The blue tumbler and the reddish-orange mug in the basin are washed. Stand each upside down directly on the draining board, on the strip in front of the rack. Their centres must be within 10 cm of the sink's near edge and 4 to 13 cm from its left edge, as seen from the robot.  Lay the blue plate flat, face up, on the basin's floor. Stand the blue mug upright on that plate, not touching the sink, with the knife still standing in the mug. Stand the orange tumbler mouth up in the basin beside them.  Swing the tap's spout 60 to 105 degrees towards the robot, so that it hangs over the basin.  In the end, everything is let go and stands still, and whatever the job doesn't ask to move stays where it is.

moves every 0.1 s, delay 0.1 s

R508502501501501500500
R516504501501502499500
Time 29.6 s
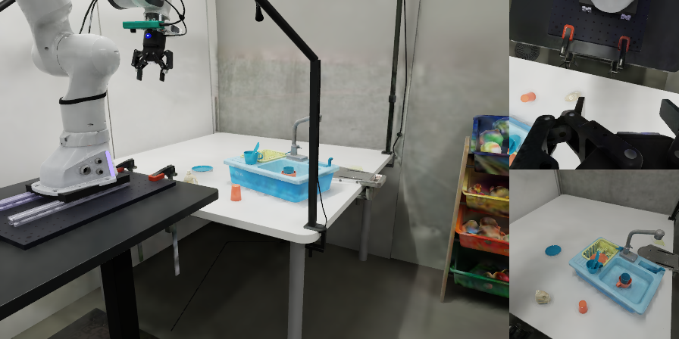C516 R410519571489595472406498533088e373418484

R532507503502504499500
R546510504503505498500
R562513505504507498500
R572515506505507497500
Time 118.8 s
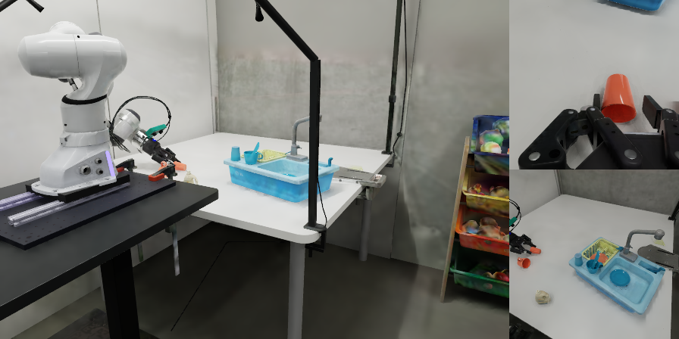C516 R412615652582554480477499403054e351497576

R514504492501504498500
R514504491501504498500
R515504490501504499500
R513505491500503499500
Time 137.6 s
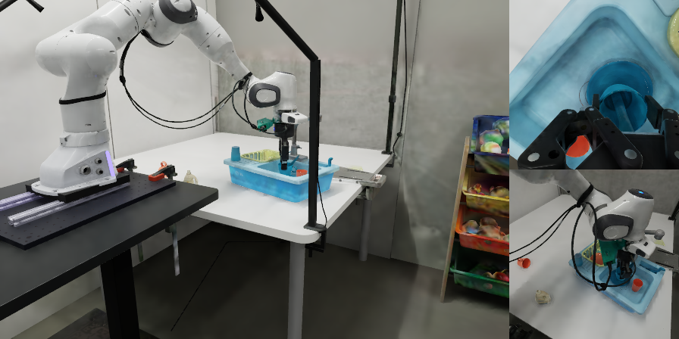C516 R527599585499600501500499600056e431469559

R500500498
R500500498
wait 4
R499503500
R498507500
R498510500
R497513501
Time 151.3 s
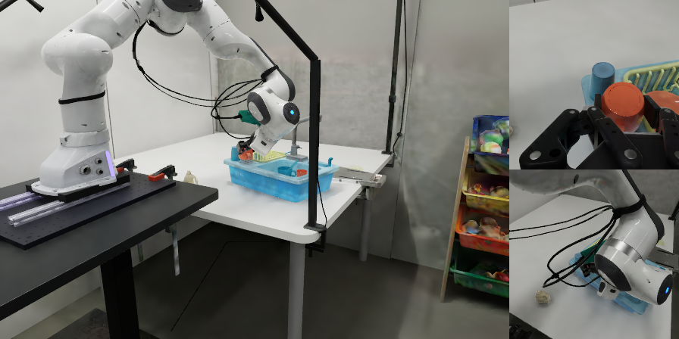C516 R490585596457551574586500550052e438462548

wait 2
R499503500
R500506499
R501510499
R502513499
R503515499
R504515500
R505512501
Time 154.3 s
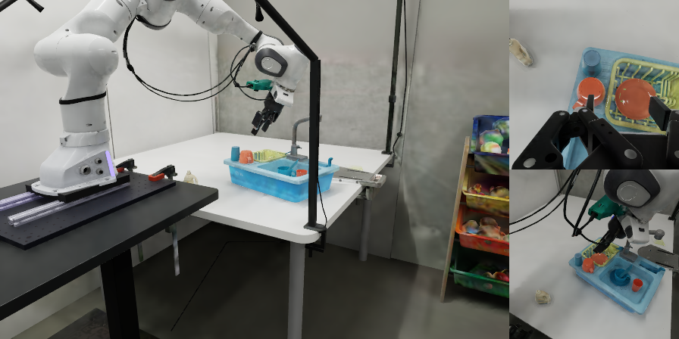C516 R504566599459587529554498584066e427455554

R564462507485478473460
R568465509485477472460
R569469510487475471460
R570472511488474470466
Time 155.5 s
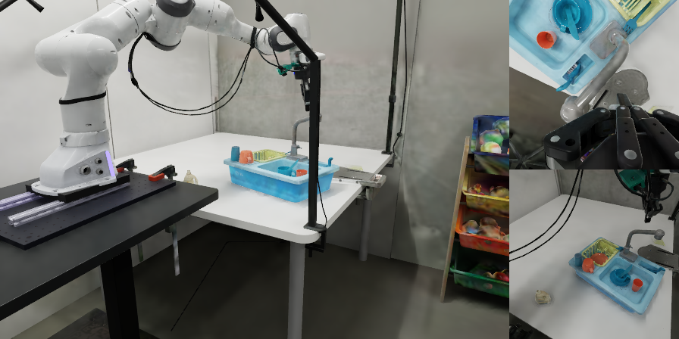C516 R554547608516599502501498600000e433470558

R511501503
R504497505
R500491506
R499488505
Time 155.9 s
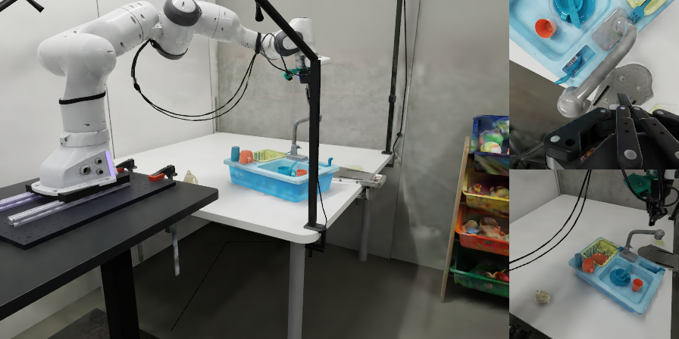C516 R558551607516599501499499600000e438476556

R499487502
R500488501
R500490499
R500492498
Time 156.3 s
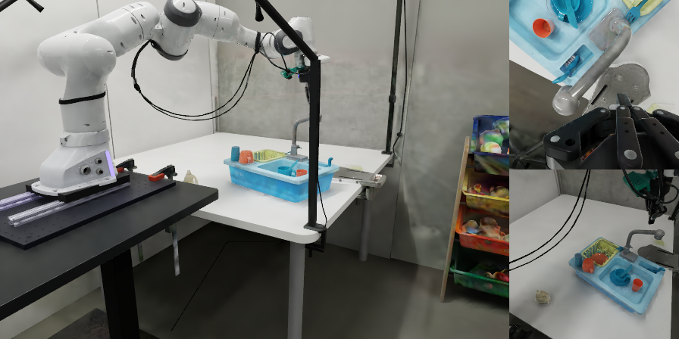C516 R558549609517599501499499600000e438476556

R499495498
R499497498
R499499498
R498499499
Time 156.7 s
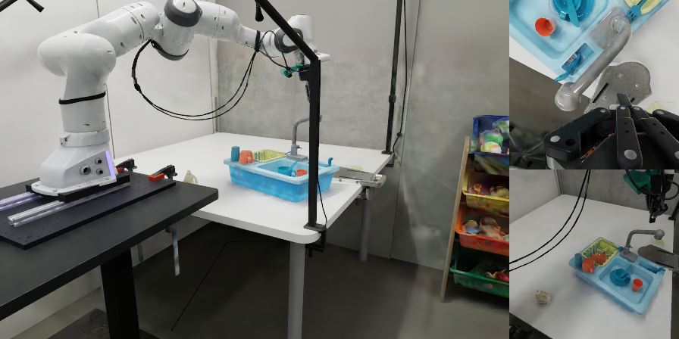C516 R558548609517599500500500600000e439476555

R498499499
R498499499
R498499499
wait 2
R498501499
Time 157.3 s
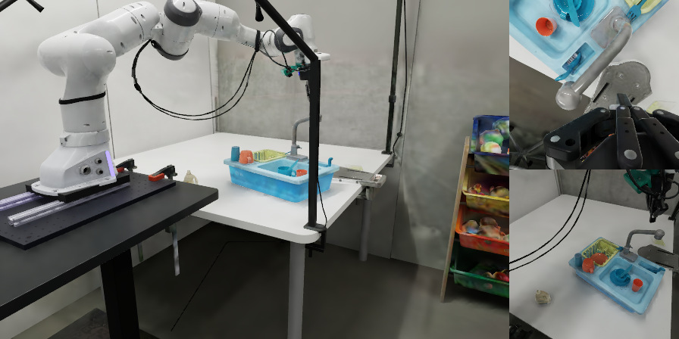C516 R558547608517599500500500600000e439476555

R498501500
R498501501
hold
hold
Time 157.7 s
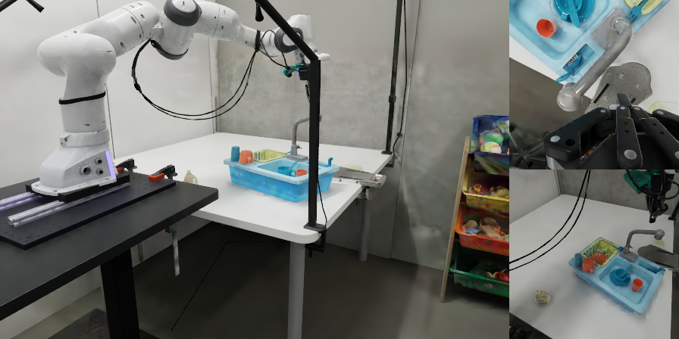C516 R558548608517599500500500600000e438476555

hold
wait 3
R502507498
R502514497
R502521495
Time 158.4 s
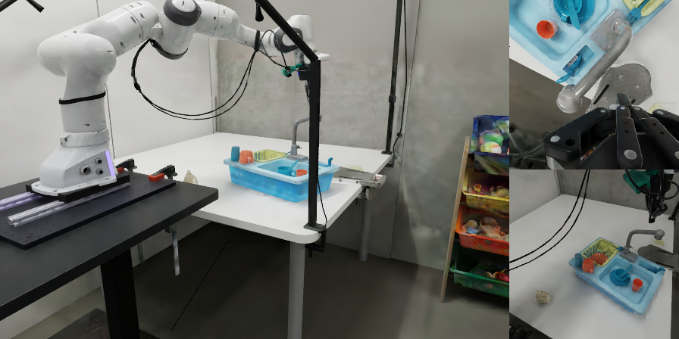C516 R557548608516599499501501600000e438476556

R502526495
R500524492
R498520490
R494512487
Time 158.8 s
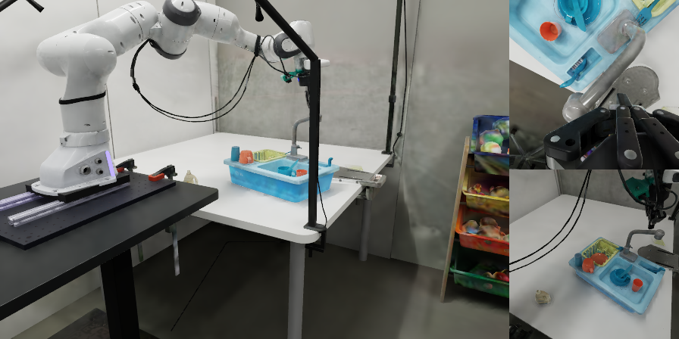C516 R557554605517599498501502600000e437475557

R489505484
R483499483503499500500
R479496483503499500500
R475496485503500501500
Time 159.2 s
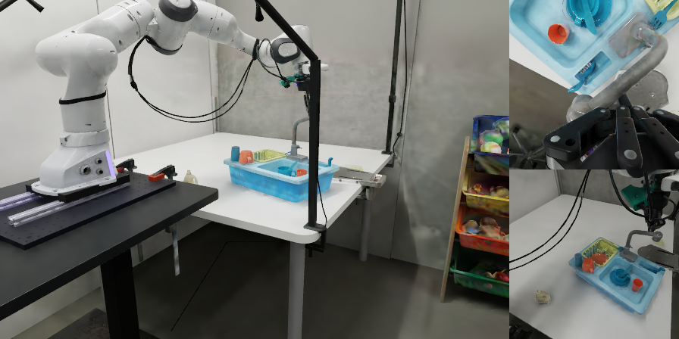C516 R555557599517598497500503600000e433471558

R473497486504500501500
R472498489504500500500
R471498491504500500500
R470497494504500500500
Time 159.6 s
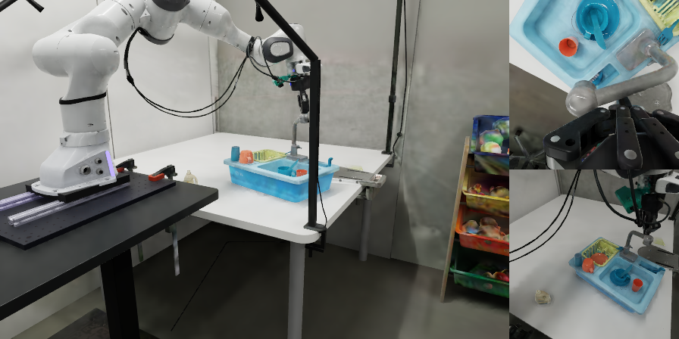C516 R548557595516599497500503600000e426464560

R471496497504500500500
R472496501504500499500
R473496503504500499500
R477495505503500499500e483479495
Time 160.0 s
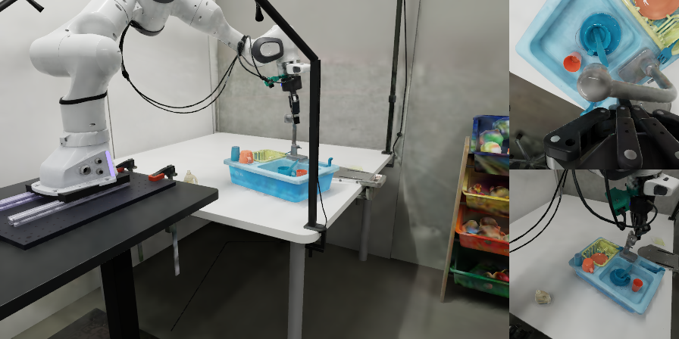C516 R539557594516599497500503600000e419457561

R482495506503500499500e486482495
R494488501503500500500
R505482497503501501500
R512469493503501502500
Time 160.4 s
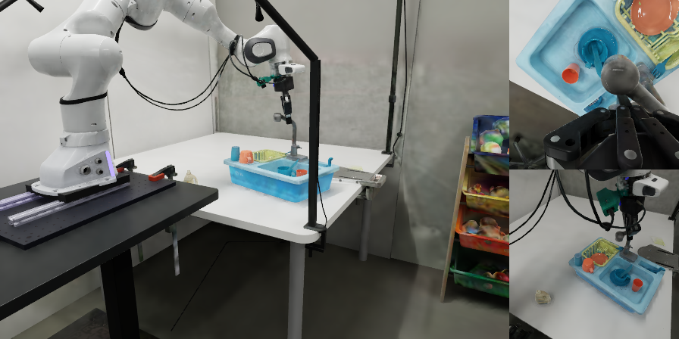C516 R533557595515599498499503600000e415453561

R515458490503501504500
R510443491502501506500
R506431494502500507500
R496430499502500507540
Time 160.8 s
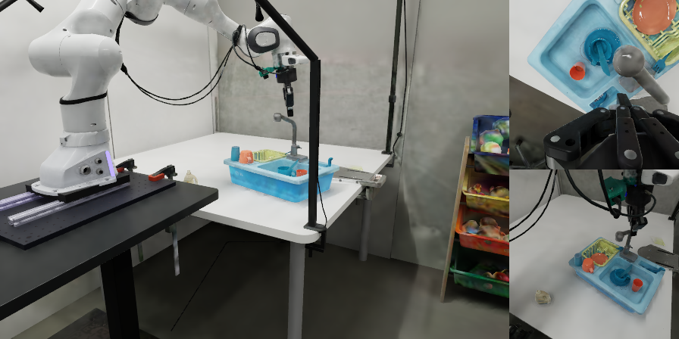C516 R533548591511599498500502600000e416450557

R487434502502500506540
R478448504502501505540
R472460505501502505540
R470474506501502504540
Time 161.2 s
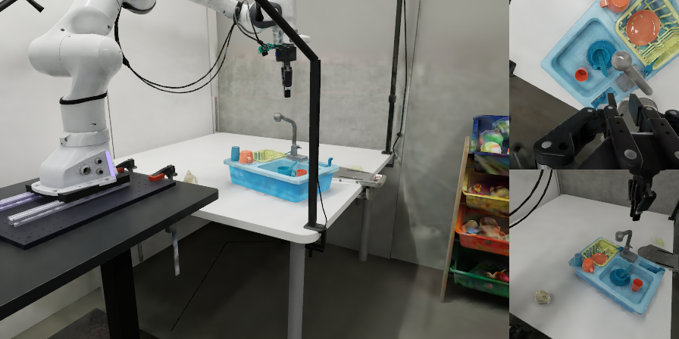C516 R529530590504600499498501600027e414443552

R469483504500502503540e484479485
R474490502500502502540e486482486
R479492502501502501537
R488492502502502501528
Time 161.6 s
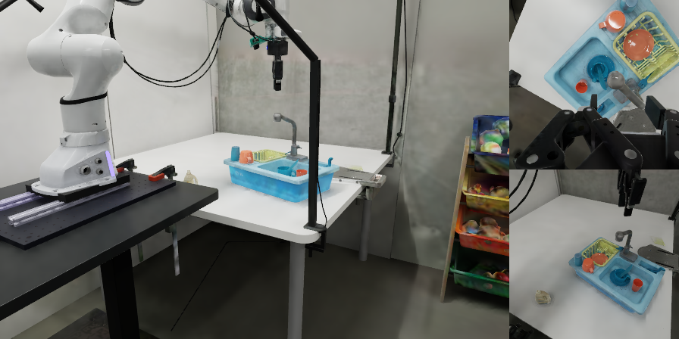C516 R519527591500600498498502600065e410438549

R495492502502502500518
R501492502502503499509
R504492503502503498500
R504492504502503498500
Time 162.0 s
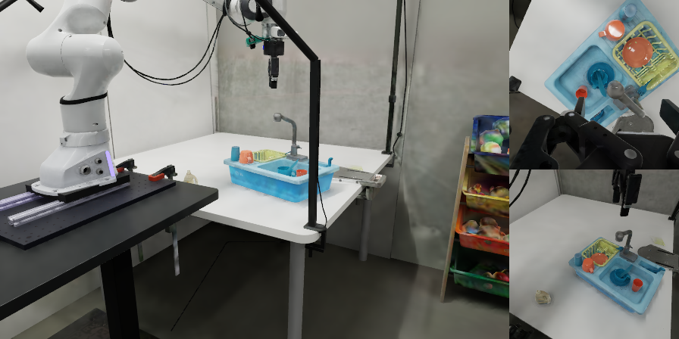C516 R516527591498600498498502600088e408436547

R505492504502502498500
R505492504501502498500
R504494503
R504497503
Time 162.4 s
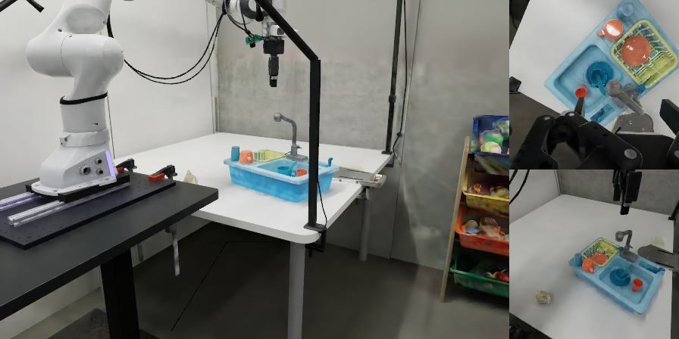C516 R517525591499600499500501600088e408435546

R503499502
R503501501
R503501500
R503501500
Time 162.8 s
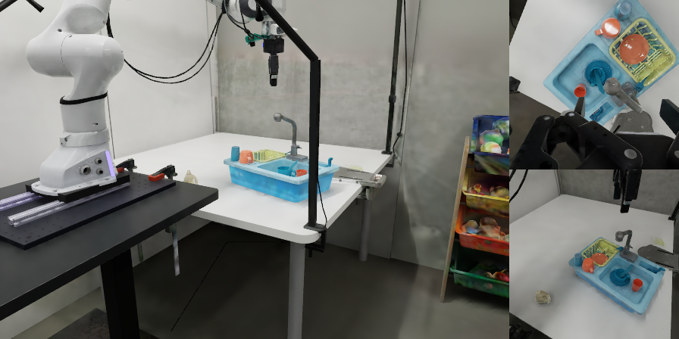C516 R517525592499600500500500600088e408435546

R503501499
R503501499
R502501499
R502501499
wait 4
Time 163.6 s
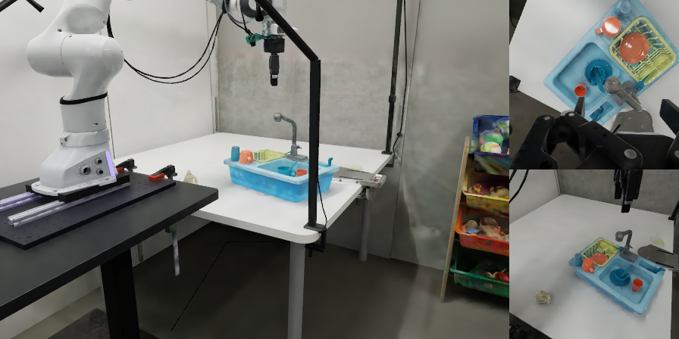C516 R517525592500600500500500600088e408435546

hold
hold
hold
hold
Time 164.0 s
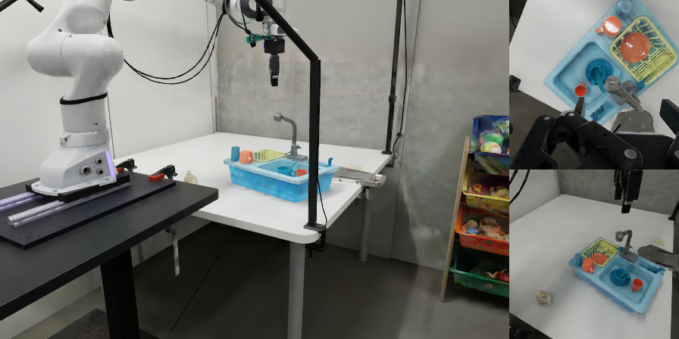C516 R518525592500600499500501600088e408436547

hold
hold
hold
hold
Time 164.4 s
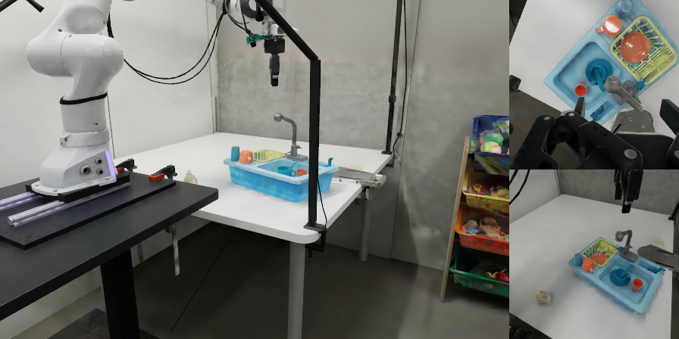C516 R518525592500600499500501600088e408436547

hold
hold
hold
hold
